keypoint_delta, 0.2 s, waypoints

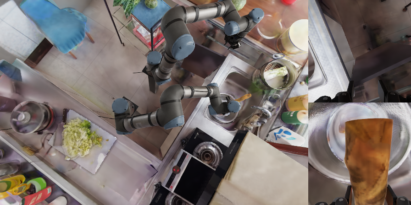R 638 1174 176, 41 89 19, -41 -1 91, 52. L 560 1001 597, -1 100 0, -59 0 81, 40. Camera 1888, 0 99 16, 100 0 0

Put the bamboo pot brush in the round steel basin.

R513522498484499535517500463 L500500500497500503502500496
